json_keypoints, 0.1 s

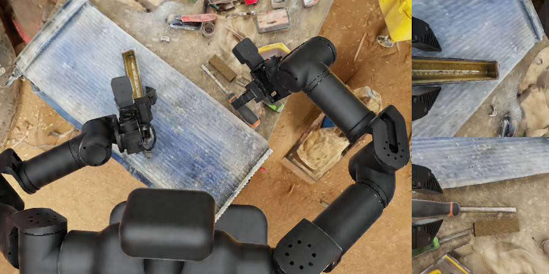R 432 -151 62, -4 32 -95, 68 -69 -26, 41. L 434 152 62, 55 15 -82, 26 -97 0, 58. Camera 79 -70 1429, 17 1 -98, 5 -100 0
{"right": {"points": [437.3, -189.3, 175.2, 411.9, -129.7, 69.7, 453.1, -171.5, 53.7]}, "left": {"points": [368.5, 134.0, 160.9, 444.7, 114.2, 62.2, 424.2, 190.0, 62.4]}}

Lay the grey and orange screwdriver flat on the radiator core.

{"right": {"points": [443.3, -186.8, 155.1, 416.9, -126.4, 50.8, 454.9, -165.9, 34.1]}, "left": {"points": [369.9, 132.8, 180.8, 447.8, 110.8, 83.0, 426.2, 190.8, 82.9]}}
